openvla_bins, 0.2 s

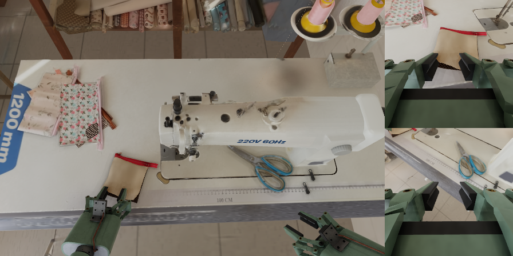R 252 231 673, -44 -16 89, 78 -57 28, 38. L -211 176 755, 5 -41 91, 99 10 -1, 38. Camera 793, 4 -40 -92

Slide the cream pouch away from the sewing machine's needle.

128 128 128 128 128 128 136 121 129 127 128 128 128 136
